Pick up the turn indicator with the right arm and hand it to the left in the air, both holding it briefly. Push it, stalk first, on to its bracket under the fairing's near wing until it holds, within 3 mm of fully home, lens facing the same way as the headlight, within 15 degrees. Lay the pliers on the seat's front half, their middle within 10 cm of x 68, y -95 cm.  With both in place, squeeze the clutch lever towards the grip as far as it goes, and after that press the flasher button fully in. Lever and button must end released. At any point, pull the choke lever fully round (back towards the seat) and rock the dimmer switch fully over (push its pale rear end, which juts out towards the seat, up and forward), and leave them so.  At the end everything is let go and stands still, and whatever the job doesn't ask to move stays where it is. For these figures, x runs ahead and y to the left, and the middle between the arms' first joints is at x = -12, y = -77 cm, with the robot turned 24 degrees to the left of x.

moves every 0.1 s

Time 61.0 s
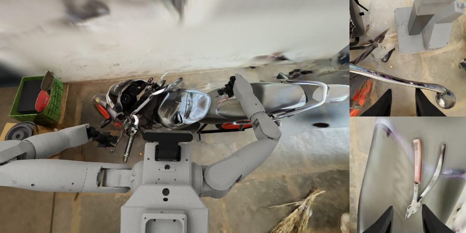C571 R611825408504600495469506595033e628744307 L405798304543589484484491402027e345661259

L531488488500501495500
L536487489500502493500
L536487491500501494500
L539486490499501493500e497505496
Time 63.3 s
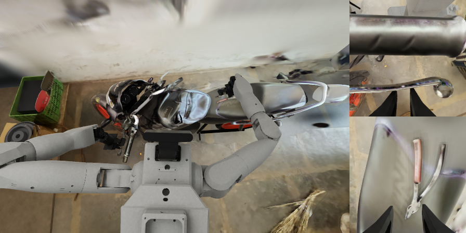C571 R611825408504600495469506595033e628744307 L415793298538590479482485403007e345662259

L503501511504499493486
L494504517505498496500
L490505517504499498500
L490505515503499497500
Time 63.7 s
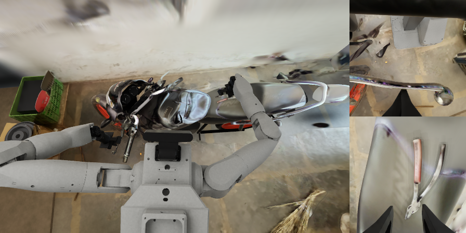C571 R611825408504600495469506595033e628744307 L407796303536591481484486402000e345662259

L492505512503500496500
L493505509502500497500e496509498
L495491511e500499493
L499475515
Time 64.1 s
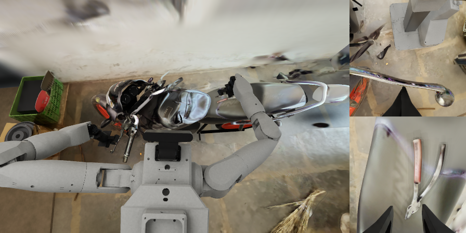C571 R611825408504600495469506595033e628744307 L405795305539590480483486402000e344663259

L509469526503500497500
L515474528503500496500
L522487525503499494500
L521495520502499495500
